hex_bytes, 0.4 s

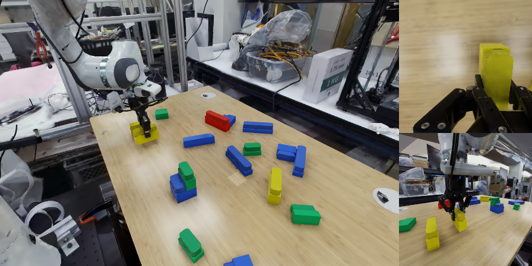R -237 449 690, 1 100 -1, -46 1 89, 32. Camera 508, -3 56 83, 100 5 0

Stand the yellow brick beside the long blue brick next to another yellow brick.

80D8068908147F9803FFF
